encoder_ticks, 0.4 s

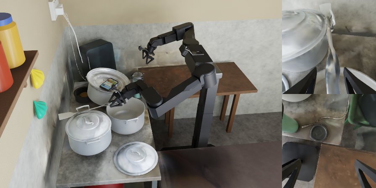R joints -92 103 103 -117 -85 -5 55, 295 -463 210, 41 8 -91, 18 -98 0, 100. L joints 73 -25 -87 99 85 82 -21, 586 139 218, 84 14 -53, 16 -99 -1, 49. Camera 525 1575 1268, -8 -82 -56, -100 9 0
1003,3219,3225,717,1077,1996,2677,100,2880,1766,1057,3170,3015,2983,1807,49

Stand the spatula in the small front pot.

1003,3219,3225,717,1077,1996,2677,100,2867,1771,1059,3150,3014,2964,1813,49
